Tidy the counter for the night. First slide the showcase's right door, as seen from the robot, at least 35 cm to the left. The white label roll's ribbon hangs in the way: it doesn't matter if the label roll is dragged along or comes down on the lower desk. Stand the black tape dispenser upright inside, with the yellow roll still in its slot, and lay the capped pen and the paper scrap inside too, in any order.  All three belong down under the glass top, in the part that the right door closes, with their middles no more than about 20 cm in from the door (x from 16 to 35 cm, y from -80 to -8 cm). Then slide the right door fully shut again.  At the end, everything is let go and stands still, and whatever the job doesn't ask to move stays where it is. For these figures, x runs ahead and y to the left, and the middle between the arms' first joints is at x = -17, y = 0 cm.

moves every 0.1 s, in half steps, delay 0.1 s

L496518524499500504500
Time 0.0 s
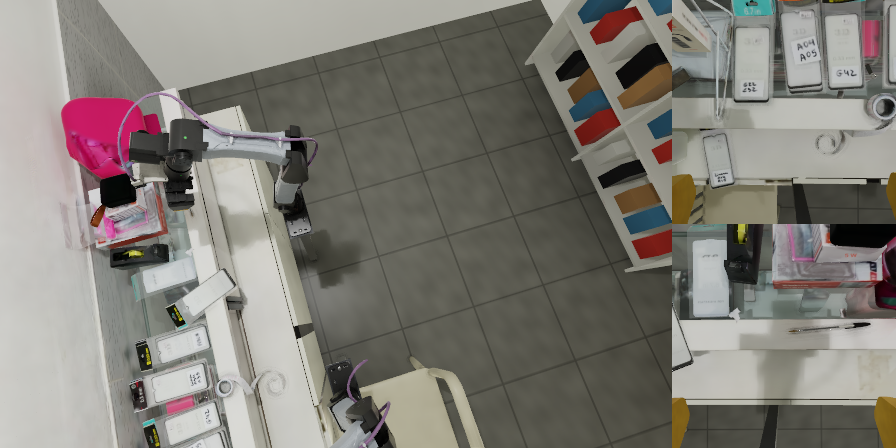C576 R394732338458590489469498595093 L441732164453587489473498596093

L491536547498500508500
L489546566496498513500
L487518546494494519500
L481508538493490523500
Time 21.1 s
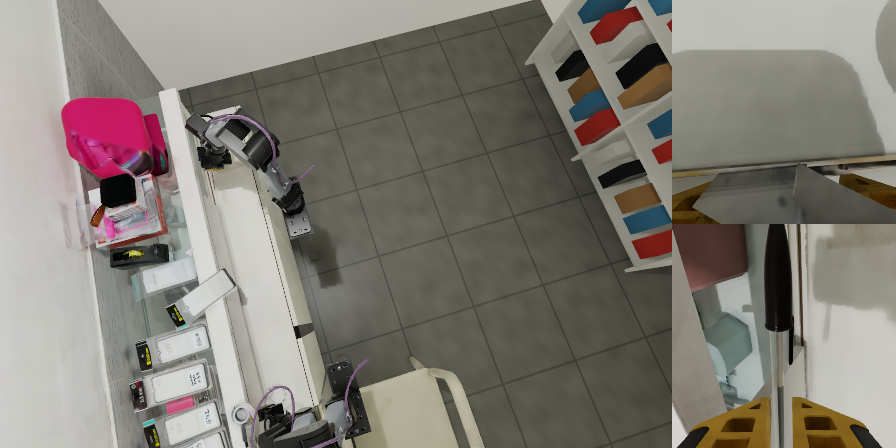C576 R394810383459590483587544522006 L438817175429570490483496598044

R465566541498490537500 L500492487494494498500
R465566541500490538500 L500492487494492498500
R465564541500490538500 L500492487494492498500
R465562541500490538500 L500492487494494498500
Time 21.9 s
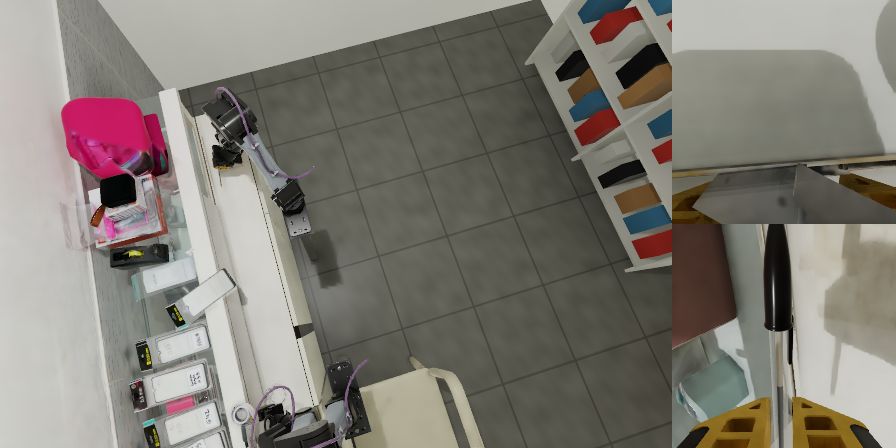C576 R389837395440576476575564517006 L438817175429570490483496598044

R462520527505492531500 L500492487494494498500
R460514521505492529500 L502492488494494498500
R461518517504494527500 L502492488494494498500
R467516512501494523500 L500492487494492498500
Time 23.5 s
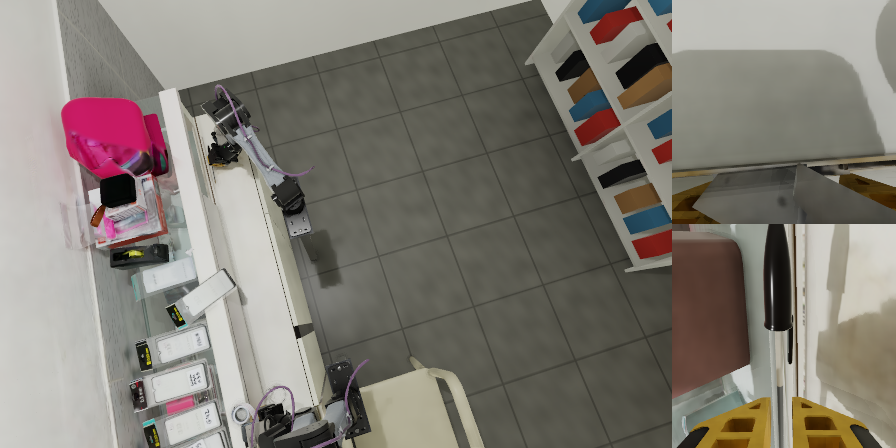C576 R380846401427563474560577519006 L438817175429570490483496598044

R497502495498498506500 L500492487494492498500
L500492487494494498500
L500492487494492498500
L500492487494492498500
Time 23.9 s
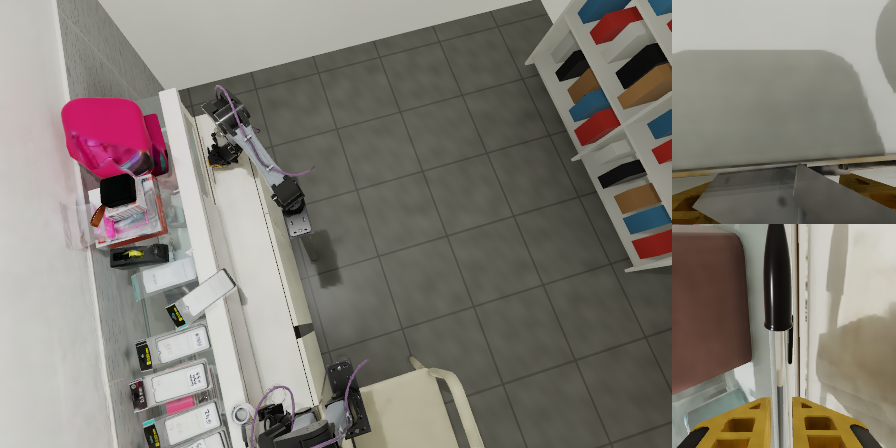C576 R379846400426561473558579519006 L438817175429570490483496598044

L502492488494494498500
L500492487494492498500
L500492487494494498500
L500492487494494498500
R473506491 L500492487494492498500
R444512484 L500492487494492498500
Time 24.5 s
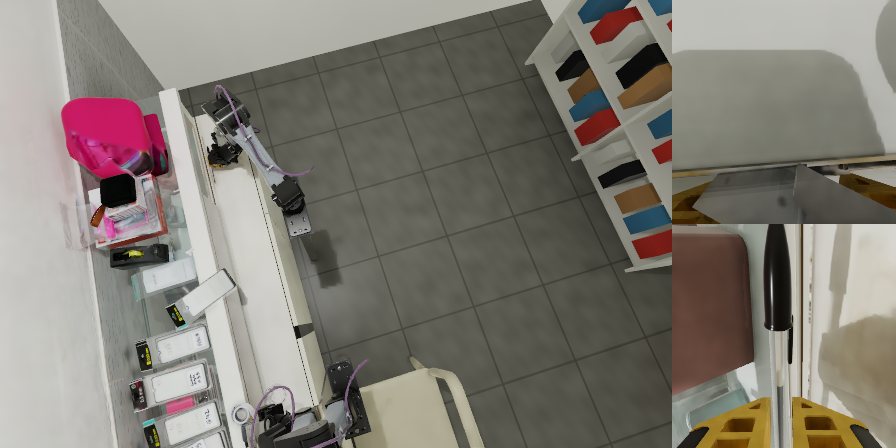C576 R379846400425561473558579519006 L438817175429570490483496598044

R422516481 L500492487494492498500
R432510482 L500492487494494498500
R440512489 L500492487494492498500
R451516497505506497500 L500492487494492498500
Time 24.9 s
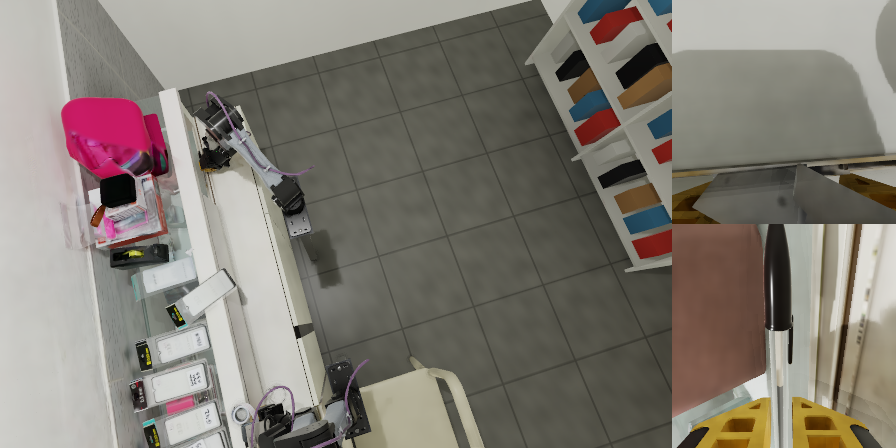C576 R369848396425559470556580519006 L438817175429570490483496598044

R449520500505506497500 L502492488494492498500
R457516496506506496500 L502492488494494498500
R462512494506504496500 L500492487494494498500
R466512500507504498500 L500492487494494498500
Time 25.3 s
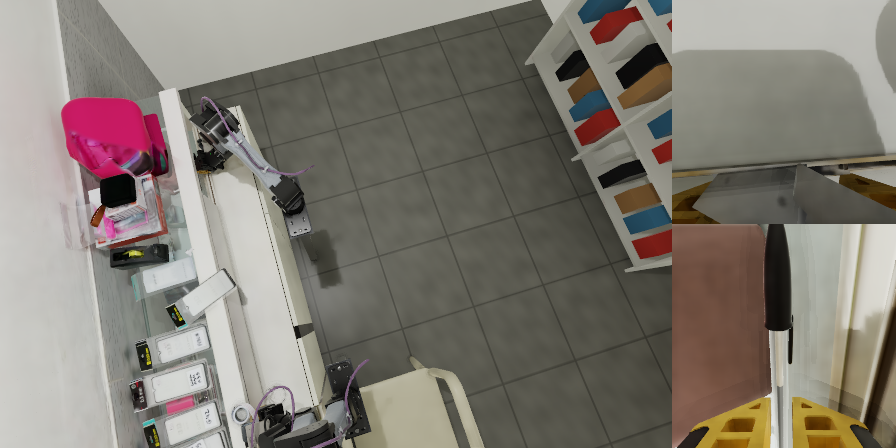C576 R364850395425560471557580517006 L438817175429570490483496598044

R470514503507504498500 L500492487494492498500
R472514501507504498500 L500492487494492498500
R473512498507502498500 L500492487494492498500
R473510500507502498500 L500492487494492498500
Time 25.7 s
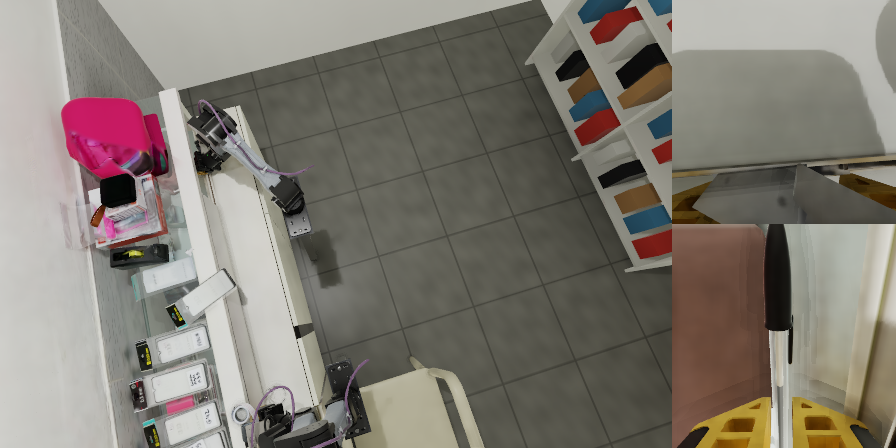C576 R361852395425560471557580517006 L438817175429570490483496598044

R479508501507502498500 L500492487494492498500
R485508499508502496500 L500492487494492498500
R492508499508502496500 L500492487494492498500
R492506499508502496500 L500492487494492498500
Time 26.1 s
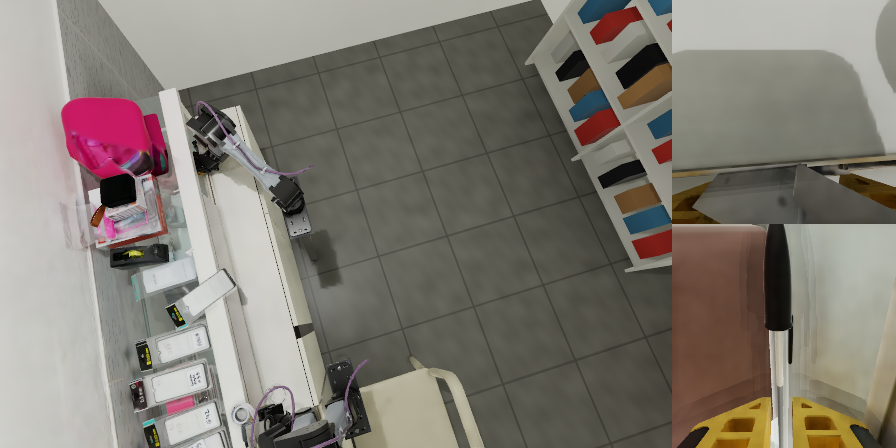C576 R359852395425559471557580517006 L438817175429570490483496598044

R492502499508502496514 L500492487494494498500
R492496499508502496511 L502492488494494498500
R496498501506504496507 L500492487494494498500
R503502503502504492500 L500492487494492498500
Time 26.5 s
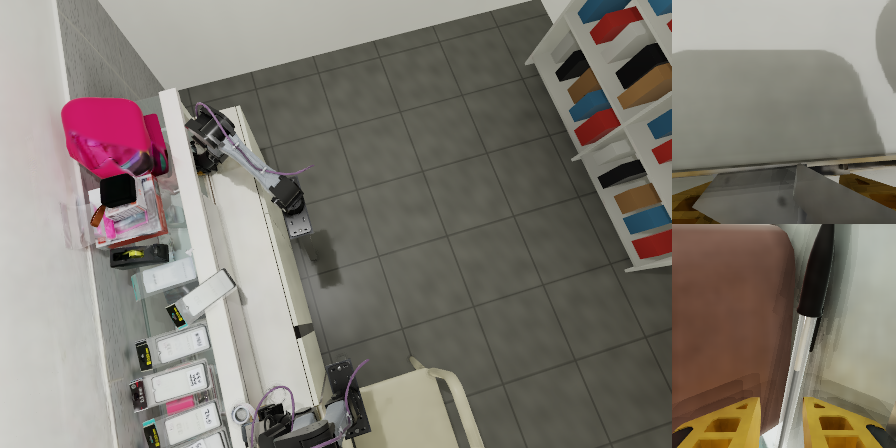C576 R358851394424559472556581519017 L438817175429570490483496598044

R503502503502504492500 L500492487494492498500
R505502504502504492500 L502492488494492498500
R503502503502504492500 L500492487494492498500
R503502503502504492500 L500492487494494498500
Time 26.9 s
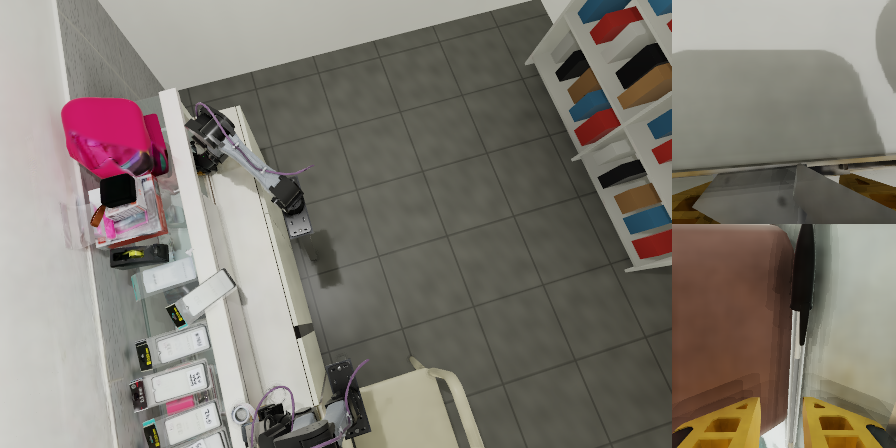C576 R358851394424559472556581519017 L438817175429570490483496598044

R503502503502504494500 L500492487494494498500
R504500501502504494500 L500492487494494498500
R506500502500504494500 L502492488494492498500
R506500502 L500492487494492498500
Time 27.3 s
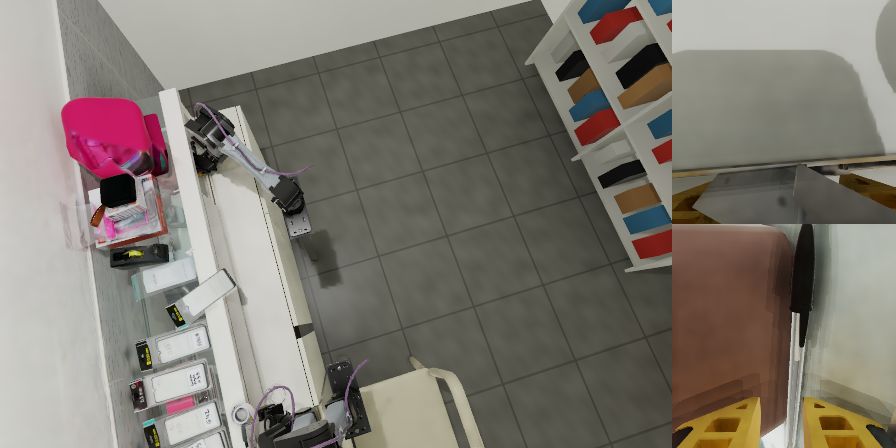C576 R357852394425560473557580520017 L438817175429570490483496598044

R506500502 L500492487494492498500
R504498499 L500492487494492498500
R505500497 L500492487494494498500
R503500497 L502492488494494498500
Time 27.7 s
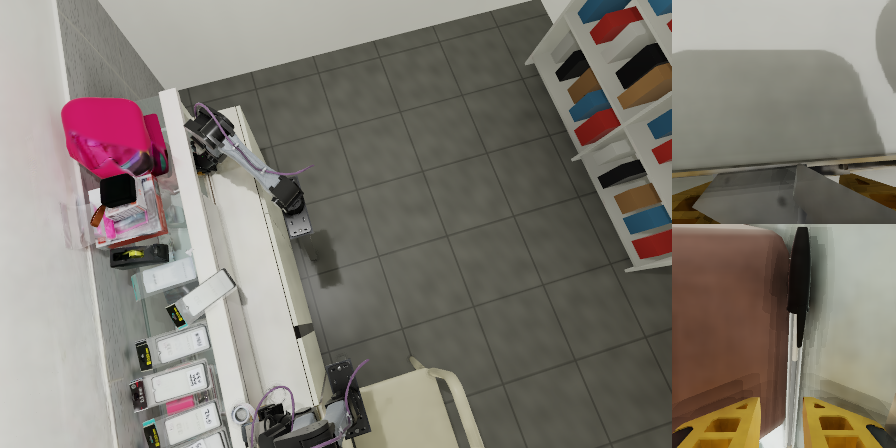C576 R358851394426562474558579519017 L438817175429570490483496598044

L500492487494494498500
L502492488494492498500
L500492487494492498500
R526488504 L500492487494492498500
R553474511 L500492487494492498500
R575464520 L500492487494494498500
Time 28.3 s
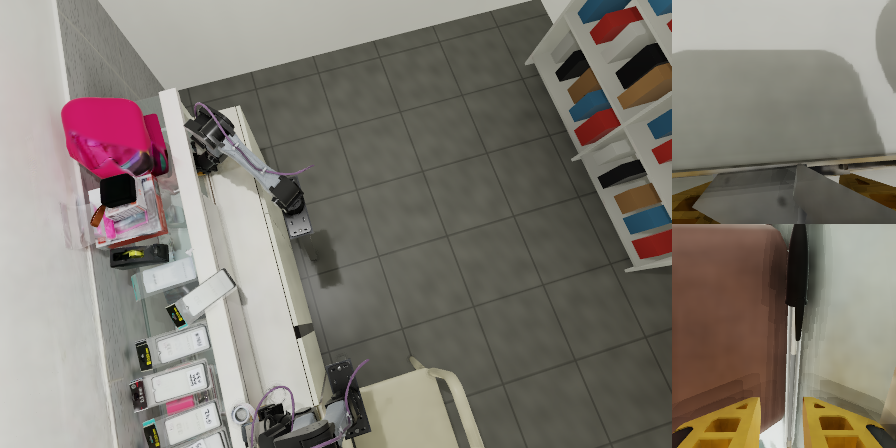C576 R362851393427563473561577517017 L438817175429570490483496598044

R556462529504496508500 L502492488494492498500
R543452529510490514507 L500492487494494498500
R540446519513486519507 L502492488494494498500
R554442514511484518500 L500492487494494498500
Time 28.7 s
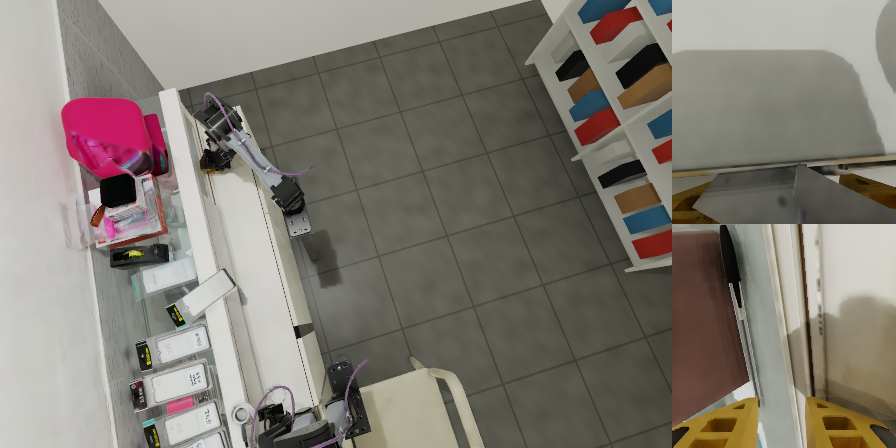C576 R375849396430567475566574513023 L438817175429570490483496598044

R541450517511484518500 L500492487494492498500
R529432501522474518500 L502492488494492498500
R522412478533462515500 L500492487494492498500
R517396459542454514505 L500492487494492498500
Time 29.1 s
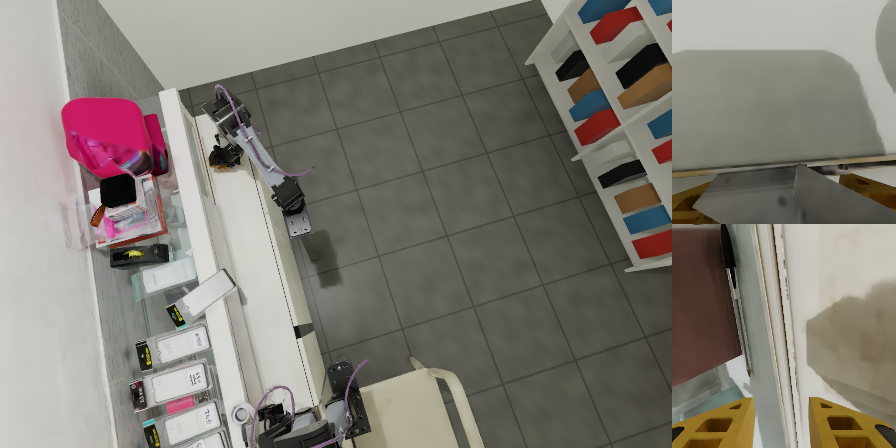C576 R385842396431568475565573519023 L438817175429570490483496598044

R509394461546450513505 L500492487494492498500
R507404460550448508500 L502492488494494498500
R510414451549448503500 L500492487494494498500
R515420448548450501500 L502492488494494498500
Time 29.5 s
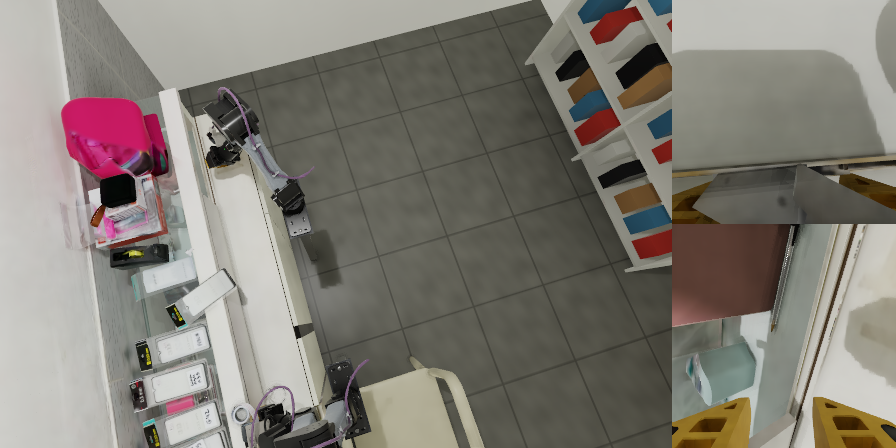C576 R388825390435571475556568547027 L438817175429570490483496598044

R516422451548452501500 L502492488494492498500
R517424449547452498505 L500492487494492498500
R516424444547452498505 L502492488494492498500
R513430433545450498500 L500492487494492498500
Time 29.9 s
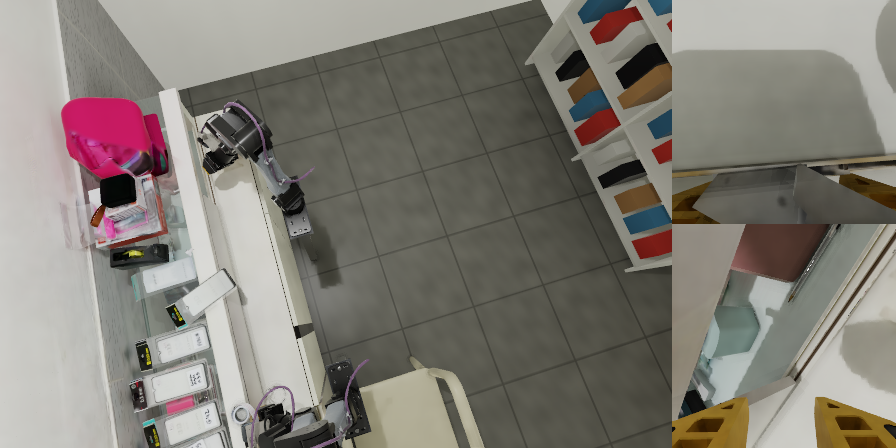C576 R391812382441578478545554571032 L438817175429570490483496598044

R513436422542450495500 L500492487494492498500
R510450417536454493500 L502492488494494498500
R508460418532458492500 L500492487494492498500
R505470426528464492500 L502492488494492498500
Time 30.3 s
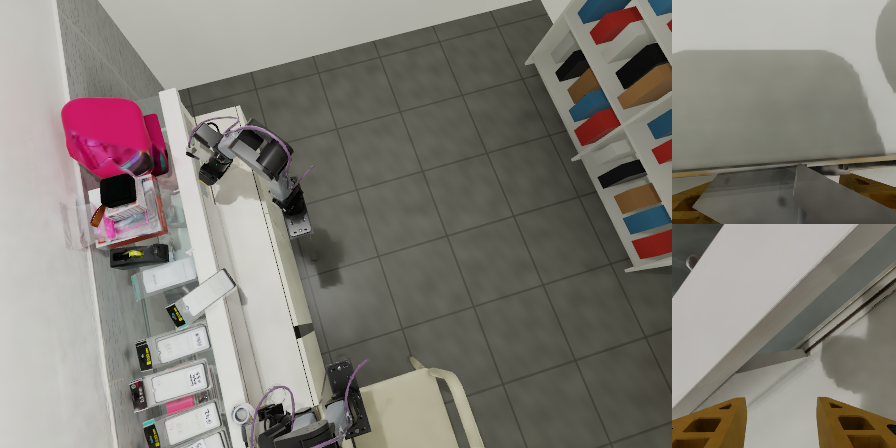C576 R392802368449583480527538588032 L438817175429570490483496598044

R502472429525468494500 L500492487494492498500
R498472428525470495500 L502492488494492498500
R497468425525470495500 L500492487494492498500
R492476453518480497500 L502492488494494498500
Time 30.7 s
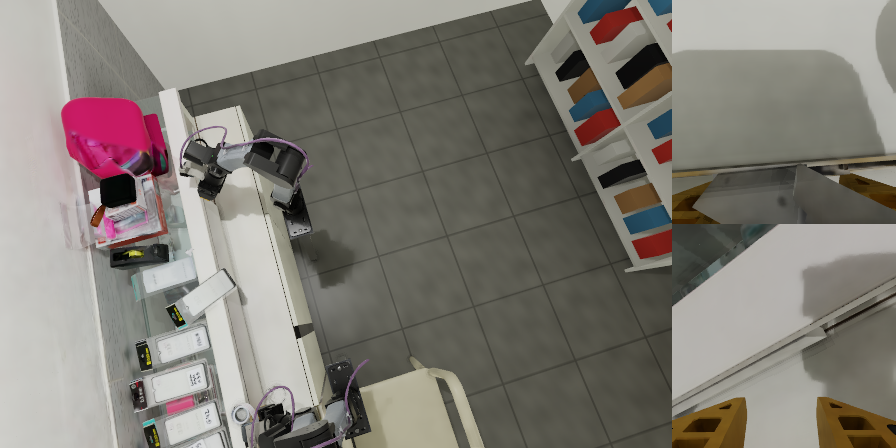C576 R394798354457588481511526596032 L438817175429570490483496598044

R490472455517482499505 L502492488494494498500
R481462450518482502505 L502492488494494498500
R472448430522474505500 L500492487494492498500
R462444424521472507500 L500492487494492498500
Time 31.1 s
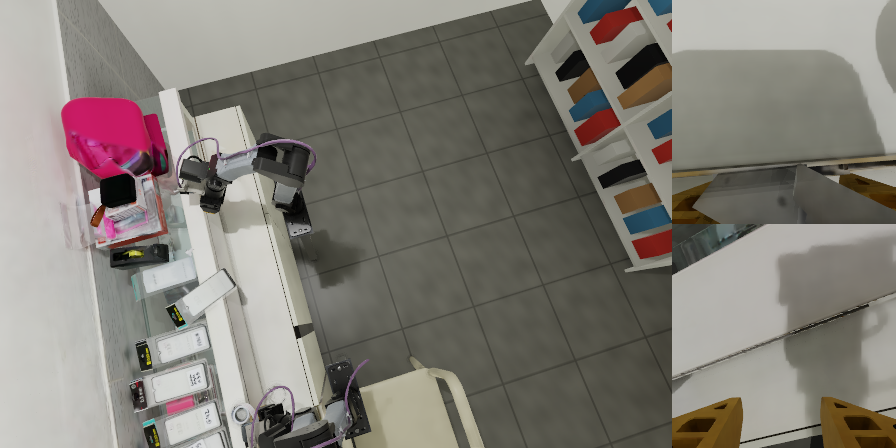C576 R396797343466593483499517598036 L438817175429570490483496598044

R459450426520472504500 L500492487494492498500
R461460433518476502500 L500492487494494498500
R458476429517474499500 L500492487494492498500
R455488426516470495500 L500492487494492498500
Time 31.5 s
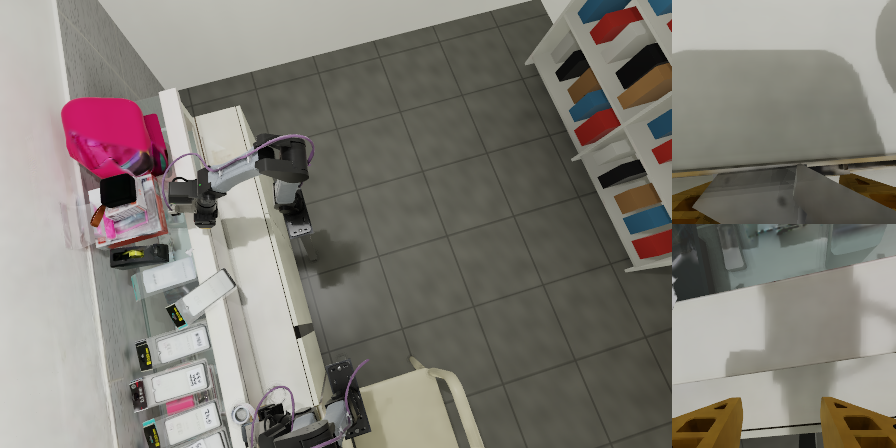C576 R394792331470594487482508598036 L438817175429570490483496598044

R455492437511474497500 L500492487494494498500
R452492436509472497500 L500492487494492498500
R453492438509470499500 L502492488494492498500
R452494434509466499500 L500492487494494498500
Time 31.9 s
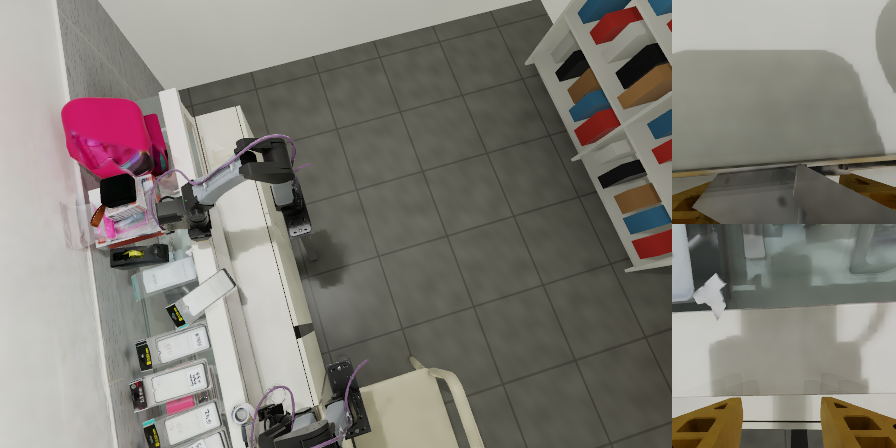C576 R390793321478597489470504595036 L438817175429570490483496598044

R459494451506474502500 L500492487494494498500
R463494459506476502500 L500492487494492498500
R466494462506478502500 L502492488494492498500
R463494459504476501500 L500492487494492498500
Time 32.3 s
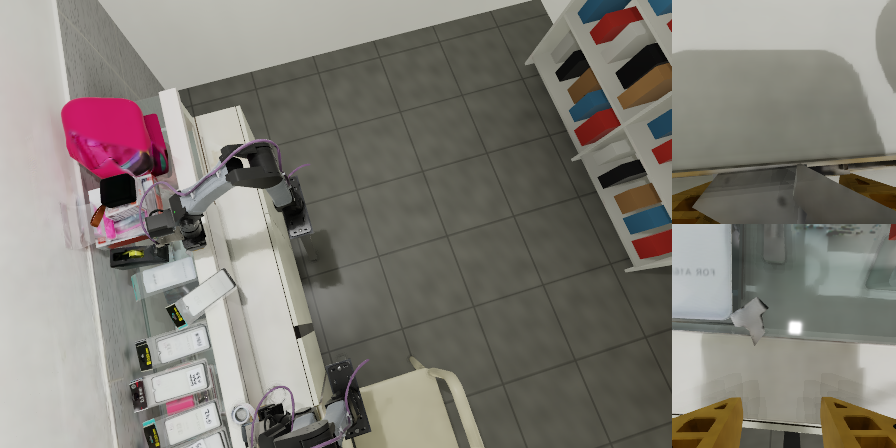C576 R387794315482598491461502592036 L438817175429570490483496598044

R467496460503478503500 L500492487494494498500
R469496465501480503500 L500492487494494498500
R471496467501482503500 L500492487494492498500
R469496467501482503500 L500492487494492498500
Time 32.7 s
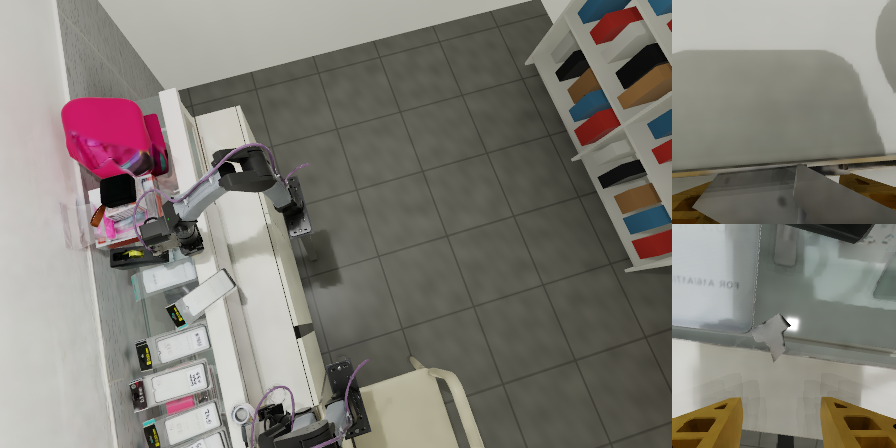C576 R385794311484598491455501589036 L438817175429570490483496598044

R469496467501482504500 L500492487494492498500
R471496467501484504500 L500492487494492498500
R473496472501486504500 L500492487494492498500
R474494477501488504500 L500492487494494498500
